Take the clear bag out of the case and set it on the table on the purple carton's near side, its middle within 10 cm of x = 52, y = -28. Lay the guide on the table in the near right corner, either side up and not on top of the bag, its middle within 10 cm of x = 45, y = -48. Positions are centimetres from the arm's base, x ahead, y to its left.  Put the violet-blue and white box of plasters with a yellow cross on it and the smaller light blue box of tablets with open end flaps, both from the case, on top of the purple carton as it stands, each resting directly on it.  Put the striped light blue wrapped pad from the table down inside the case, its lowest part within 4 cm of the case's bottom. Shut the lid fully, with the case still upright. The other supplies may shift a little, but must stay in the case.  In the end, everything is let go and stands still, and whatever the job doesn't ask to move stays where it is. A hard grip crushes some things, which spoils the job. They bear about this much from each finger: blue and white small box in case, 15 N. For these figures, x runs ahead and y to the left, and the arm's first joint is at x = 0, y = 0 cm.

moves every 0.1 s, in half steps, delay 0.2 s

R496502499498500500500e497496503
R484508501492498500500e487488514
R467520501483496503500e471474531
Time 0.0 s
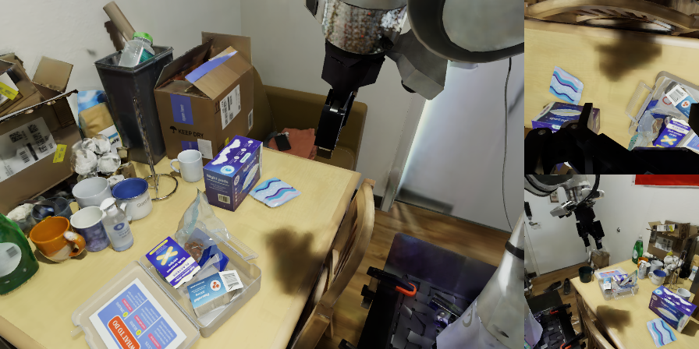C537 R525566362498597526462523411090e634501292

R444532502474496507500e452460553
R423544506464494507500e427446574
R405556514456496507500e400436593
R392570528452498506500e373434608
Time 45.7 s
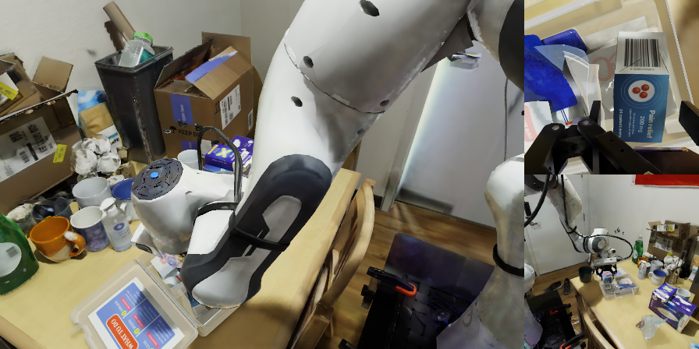C537 R469649352506598520545516412076e545504312

R483534504
R481522504
R481514502
R481514502494500499460
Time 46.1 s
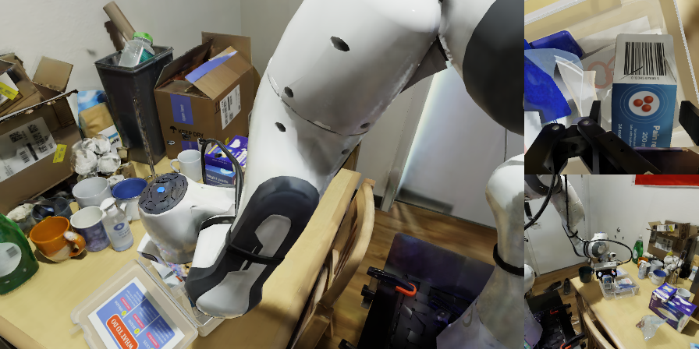C537 R469655352506598521545516412076e541507312

R484514501494500499460
R487514503496500499460
R491512502498500498463
R496506499498500498472
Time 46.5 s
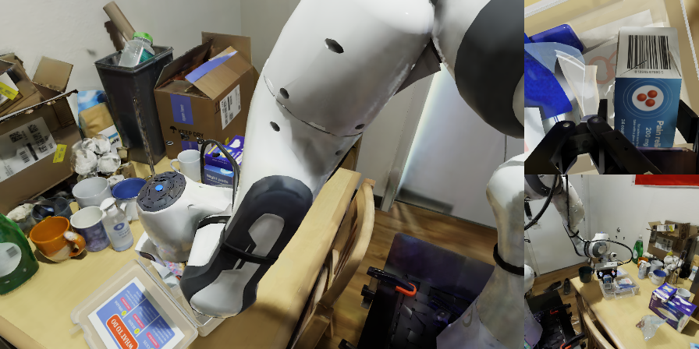C537 R468655352505598519545514412060e541508313

R500504498500500498475
R504504499500500498476
R506502499500500498476
R506502499
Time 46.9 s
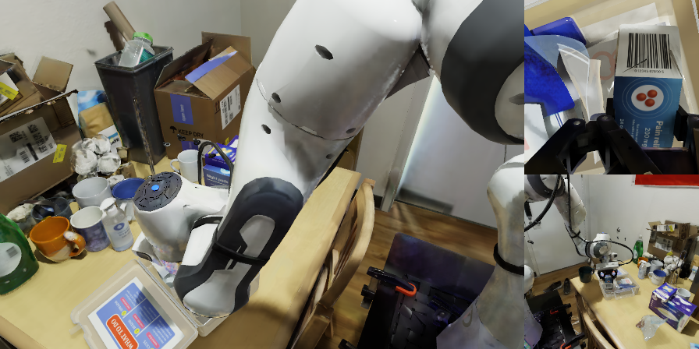C537 R466656353506598518545514412052e539509313

R506502499
R506502499
R506502499
R506502499
R506502499
R504502499
R504500499
R504500499
R504500499
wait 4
R502484498
R502470498
R502440500
R502412502
R500374510
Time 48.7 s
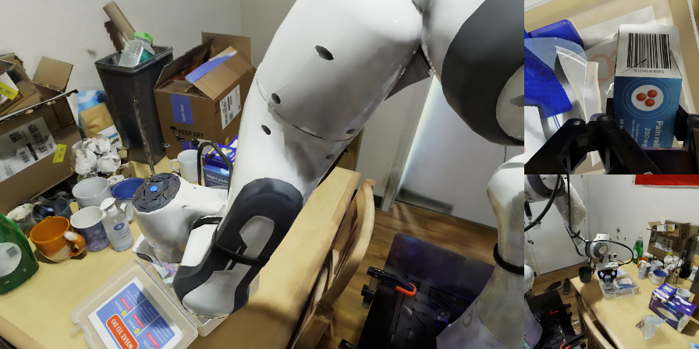C537 R467656352507598518546513412052e540508313

R499346514
R503332515499502506490
R507332514498502508490
R508358510498502508490
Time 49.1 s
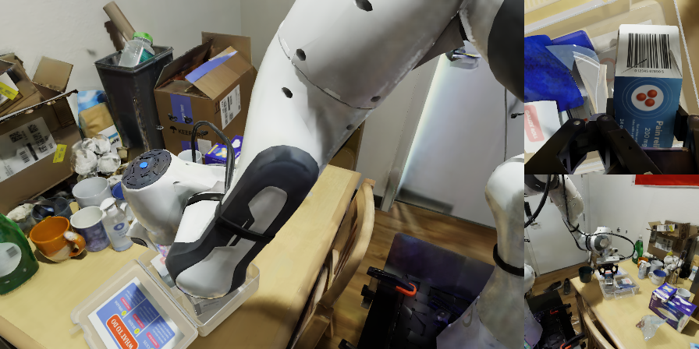C537 R468644354509598519547513413052e547503313

R509388508498502508490
R507428504501504506490
R503456503501504506490
R500472502501504504490
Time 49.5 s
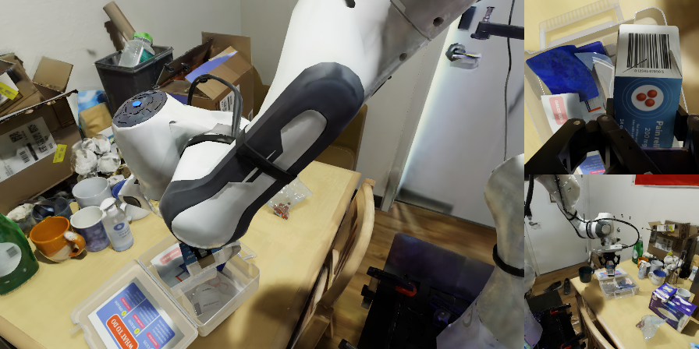C537 R468627356509598518547512412052e558496316

R498478502503502505490
R495478503503502505490
R493478503503502507490
R493478503501504506490
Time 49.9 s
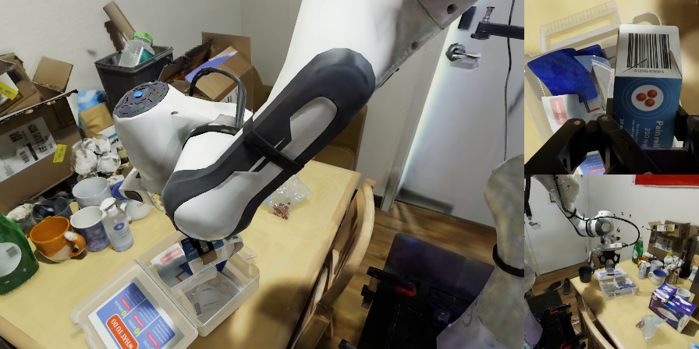C537 R470624355509598518547511412052e560495317

R495482503
R498488502
hold
hold
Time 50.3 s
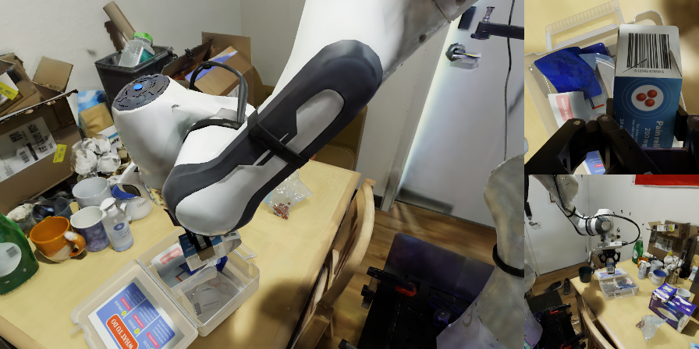C537 R469621356507598518545513412052e562494318

R500504498
R500504500
R498504502
R498502502
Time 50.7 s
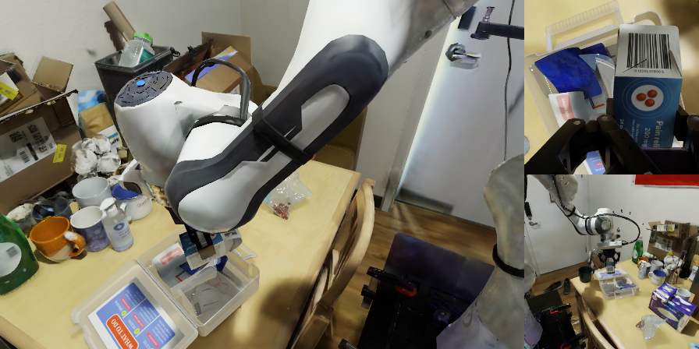C537 R469621356507598518545513412052e563494318

R496502501
R496502501
R496502501
R496502501
R499500514500502502490
R500496527500506502490
R504490556499516504490
R507484581497524505490
R510474617494534507490
R511468639492542510490
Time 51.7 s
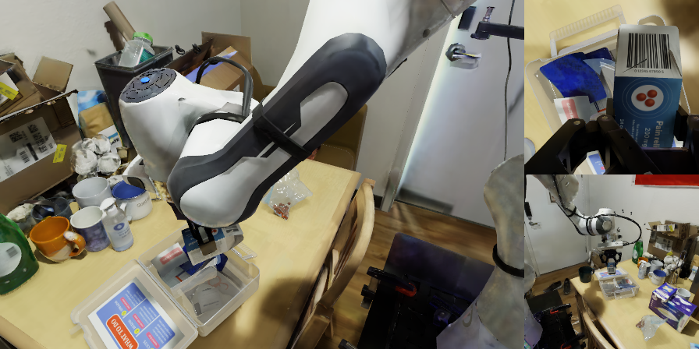C537 R470621360506598518542514410052e563494319

R513466660492546510490
R512470670490548510490
R511482676490544508490
R511492678490540506490
